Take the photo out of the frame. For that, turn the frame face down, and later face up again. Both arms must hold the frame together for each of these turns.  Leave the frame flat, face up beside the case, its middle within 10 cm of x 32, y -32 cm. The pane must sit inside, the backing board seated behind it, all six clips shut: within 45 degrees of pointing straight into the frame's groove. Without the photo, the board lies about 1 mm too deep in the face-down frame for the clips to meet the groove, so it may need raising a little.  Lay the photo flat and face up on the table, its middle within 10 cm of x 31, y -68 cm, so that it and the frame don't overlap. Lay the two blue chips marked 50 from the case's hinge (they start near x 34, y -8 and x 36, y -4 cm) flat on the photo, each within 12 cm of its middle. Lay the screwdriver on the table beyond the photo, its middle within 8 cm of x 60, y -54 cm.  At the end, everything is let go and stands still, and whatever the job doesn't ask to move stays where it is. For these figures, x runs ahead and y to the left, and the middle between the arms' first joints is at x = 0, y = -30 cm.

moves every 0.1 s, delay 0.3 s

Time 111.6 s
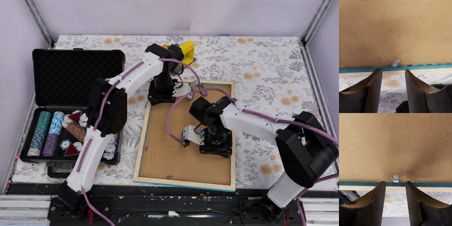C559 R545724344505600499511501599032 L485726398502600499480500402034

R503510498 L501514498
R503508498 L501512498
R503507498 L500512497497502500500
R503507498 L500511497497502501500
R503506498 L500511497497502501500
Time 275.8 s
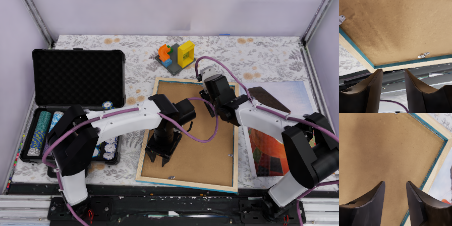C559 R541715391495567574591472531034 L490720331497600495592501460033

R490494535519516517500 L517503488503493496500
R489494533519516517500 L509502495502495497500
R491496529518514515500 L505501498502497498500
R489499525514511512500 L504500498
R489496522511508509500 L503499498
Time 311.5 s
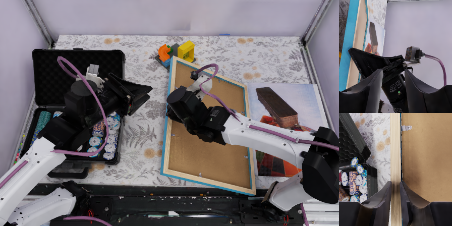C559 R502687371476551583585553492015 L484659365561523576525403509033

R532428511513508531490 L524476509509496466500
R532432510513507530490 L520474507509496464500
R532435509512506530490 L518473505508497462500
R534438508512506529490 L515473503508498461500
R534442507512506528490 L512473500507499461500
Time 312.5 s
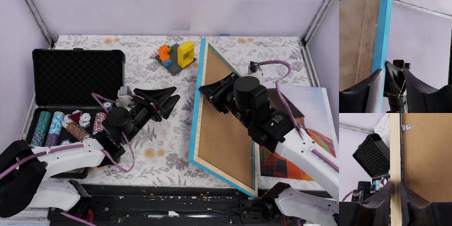C559 R526667371463535586556582491015 L503666369562489578470405510033

R500466508510505511490 L505487496505498488500
R500466508510505511490 L504486496505498490500
R500467507510504510490 L504487497505498491500
R500467507511504509490 L504488497505499492500
R499469506511503507490 L504489498504499493500
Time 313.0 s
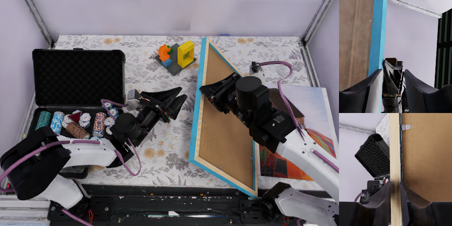C559 R526667371463535586554583490015 L508668368561482577461408509033

R499473506510501505490 L505489498504499493500
R498476505510500503490 L505487497504499493500
R498479504509499502490 L503486498504499493500
R497481503508499501490 L501483498505499493500
R498484502507499501490 L500481499505499493500
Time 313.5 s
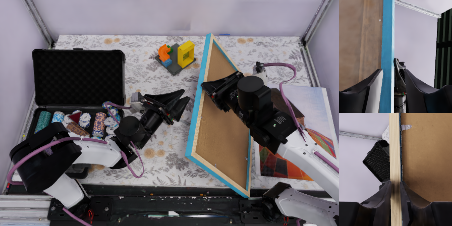C559 R526664372465531589548587489015 L510670368560481578460409509033

R499488502505499500490 L500481498505499494500
R499489501505499500490 L500483499504499494500
R499491501504499499490 L501483499504499494500
R499493500503499499490 L501484499504499495500
R500495500 L501487499503500496500
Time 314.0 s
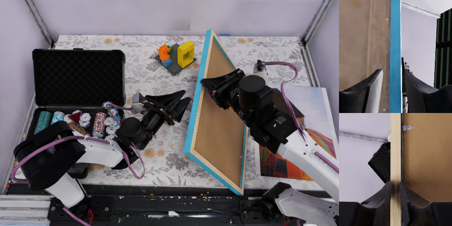C559 R526661373465526590546588492015 L510670368559480578459409508033

R500497500 L500490499502500497500
R500497500 L500496500
R500498500
R499498500
R500498500
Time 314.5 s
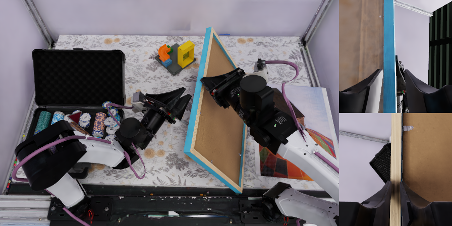C559 R526660373464524590547588495015 L510666367558474578455411505033

R500498500 L501502500
R499498500 L501502500
R499498500 L501502500
R500498500 L501502500
R500498500 L501502500
R500498500 L501502500
L501502500
L501502501
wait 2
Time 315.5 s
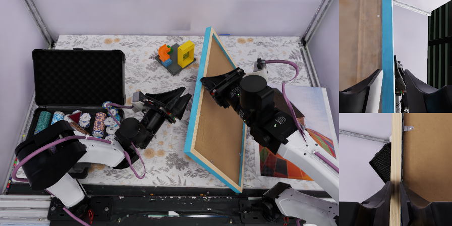C559 R526660373464524590547588495015 L510666367558474578454411504033

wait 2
L507502500502506501508
L513503499504512501508
L518498498504512501506
L515491496503508499500
L509484495503505497500
L507486496502502497500
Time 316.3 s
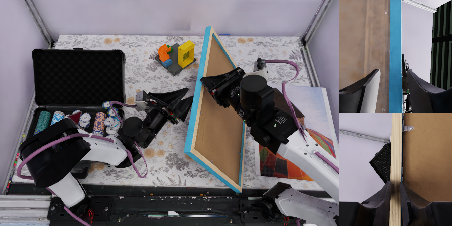C559 R526659373464524590547588496015 L515669367564477573458410508041

L508491496
L509492495
L506494498
L505495499500500500494
L507494498501500500494
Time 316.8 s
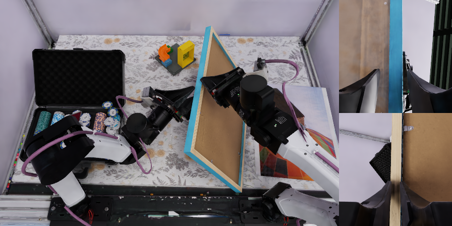C559 R526659373464524590547588496015 L519664366566473570456411507041

L509492496501501499495
R499502499 L507491496502501499464
R498503499 L506492495502501499464
R496502498 L507495493502503500477
R495502498 L507497492502504501480
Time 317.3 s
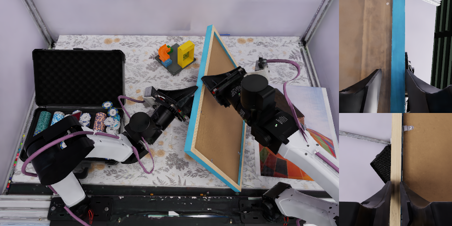C559 R527659374466523591547588495015 L519664368563473573455411507024

R495502498 L507497492502504501480
R495502498 L507497492502504501480
R495502498 L507497492502504501490
R495502498 L507497492502504501490
R496502498 L507497492502503501490
R496502498 L506497492502503500490
R496502498 L506497492502503500490
R496502498 L506497492502504501490
R496502498 L506497492502504500490
R496502498 L506497492502504501490
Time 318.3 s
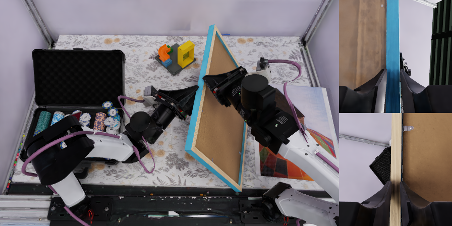C559 R528659374467523591547588495015 L519663368563473573455411506020

R496502498 L506497492502504501490
R496502498 L506497492502504501490
R496502498 L506497492502504500490
R496502498 L506497492502504500490
R496502498 L506497492502504500490
R508498497501499504490 L513493495501502504490
R521493497502500508490 L519490496501500508490
R532489494502500512490 L530484494502500512490
R536489491502499515490 L535483491502501515490
R535488491502498516490 L534482491501501516490
R533487492501498516490 L532481492501500517490
R526484493501497517490 L526478492500499518490
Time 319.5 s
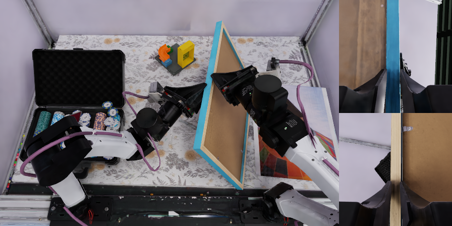C559 R536654373467517593540592497015 L528658367565476572462408503020

R522481493501496518490 L522475491500499519490
R502484494500495518490 L503479492500498519490
R484487496501493517490 L485482494500497517490
R466494499500493514490 L467491495500496514490
R457499501500494512490 L458497498500496512490
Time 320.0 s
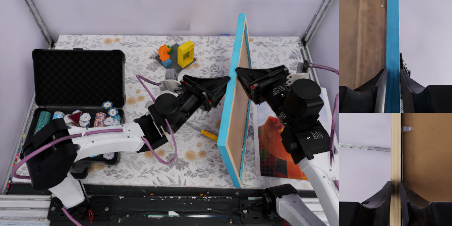C559 R549645370466506594520598501015 L539648365569487571481402500020

R455505505500495510490 L456503501499497510490
R454511507499496508490 L455510503498498508490
R455515508498497506490 L456514504498499507490
R455515507498498506490 L457514503498500506490
R456514506499498506490 L457513503498500506490
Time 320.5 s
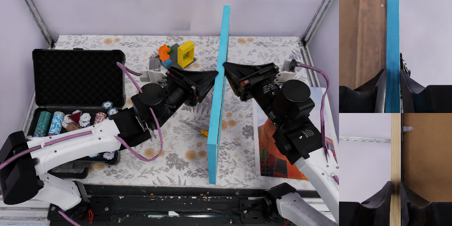C559 R534640369458497591505600505015 L524641363565495576497400496020

R456513506499498506490 L458512502498500506490
R457512506499498505490 L458512503498500506490
R457511506499498505490 L458512503498500506490
R456510506500498504490 L459511503499500505490
R456507506500498504490 L458508502499500504490
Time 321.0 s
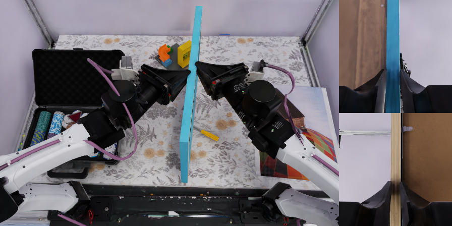C559 R516641371454494589496600505015 L507642365562501579506400496020

R456507506501498504490 L458508502500500504490
R457509505501498504490 L459510502500500504490
R465519506501498508490 L468519503499500508490
R474528506501498512490 L476527503499500512490
R490537506500498515490 L493534503499500515490
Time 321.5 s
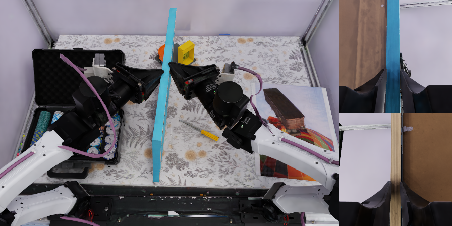C559 R499643374451490587487599505015 L490643367558506581515401497020

R504544505500499518490 L506541502498501517490
R519544503499500517490 L521540501498502517490
R530538502500500516490 L531535500498501516490
R535530501500500514490 L536527499499502513490
R535527501500500512490 L536522499499501513490
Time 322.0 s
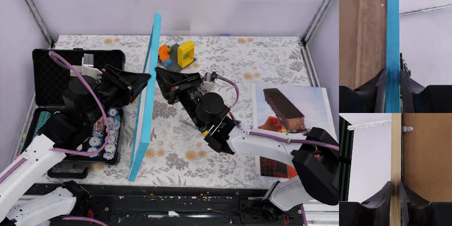C559 R493654375452479585467594505015 L485652368553518583535406497020

R524522501499500507524 L524518499499501509490
R513517501499499503524 L514517499498501506490
R504513500498499499522 L505513498498501502490
R499520501496498496500 L504512497498502502490
R499521501495498495500 L504512497498502502490
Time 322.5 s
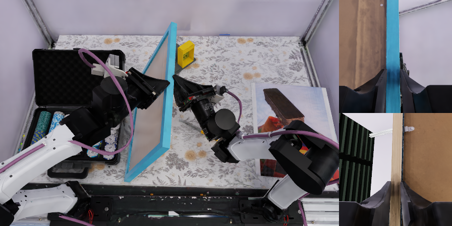C559 R505658375459467585450586510037 L495657369550524583547412496020

R498522501495498495500 L504512497498502501490
R498521501495498495500 L503512498498502501490
R497520502495499495500 L503511499498502501490
R496519503495499495500 L502511499
R508525503496500493500 L501510499
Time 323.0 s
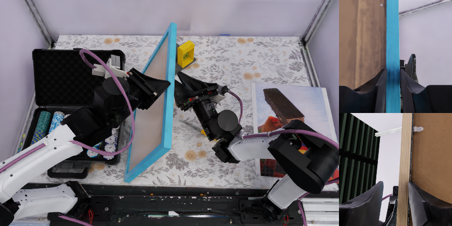C559 R505658375458466584449586510038 L496657368551524583548412496020

R519530503496500491500 L501510500
R523530503497502484500 L500509500
R527521506499506480500 L495506503498498501490
R528510507501509476500 L490502506499495501490
R527511507502510472500 L489500507499494500490
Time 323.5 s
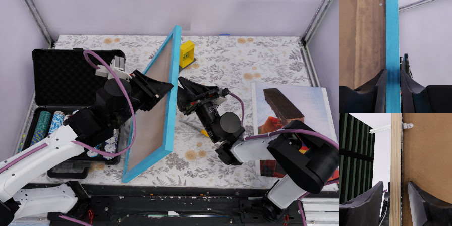C559 R506663373452470583453588505038 L498659367555524580547412494020

R526522510500510468500 L489500507499493500490
R525533512497511465500 L490500507499494500490
R525538514496510464500 L491500506500494500490
R526538512496510463500 L491500505499495500490
R527536512497509464500 L491500505500495501490
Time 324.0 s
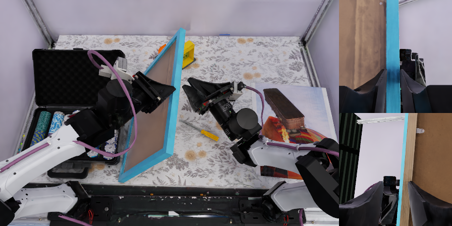C559 R514660372447474580472595513038 L499660366557525578548412494020

R527532512498508464500 L492500505500495501490
R527527512499507465500 L493501505500496501490
R528522512500506465500 L494501504500496501490
R529522510501505465500 L495501504500497501490
R530523508501504465500 L496501504
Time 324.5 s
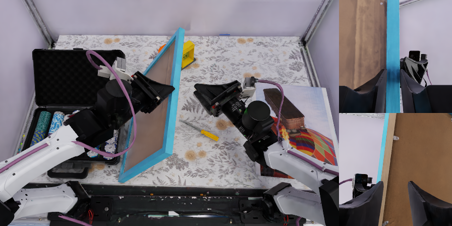C559 R522668372442495581511598514038 L498660366555526579548412495020

R530526507501503466500 L498501503
R529526506501503466500 L499501502
R528527505501502466500
R528526504501501466500
R527527502502500466500
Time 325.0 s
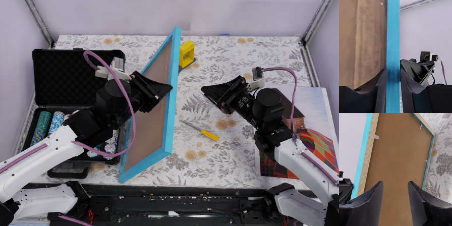C559 R528673373440512579542589519038 L497660367553526581548412496020

R526529502502499466500
R524532501502497466500
R523532501502497467500
R521534501501496467500
R519534501501496467500
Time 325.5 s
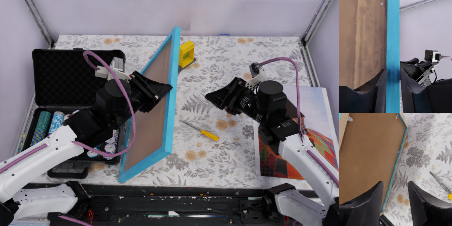C559 R532680371439529574565571527038 L497660367553526581548412496020

R516534500501494467500
R515533499501493467500
R515533499501492467505
R516533499501492467505
R517533499502491468500
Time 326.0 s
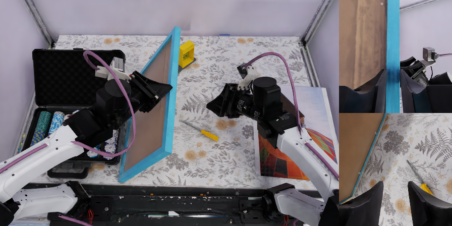C559 R533689369439545565578549539038 L497660367553526581548412496020

R518533499502490468500
R519533499501489469500
R518532499501487469500
R518531498501486470500
R518532497501484471500
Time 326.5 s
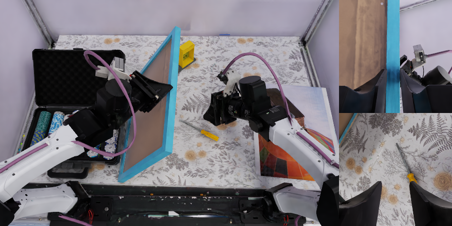C559 R531699367441561553578529555043 L497660367553526581548412496020

R518531496501484472500
R518529497501484474500
R518523498501488478500
R519519499502492481500
R518515499502496484500
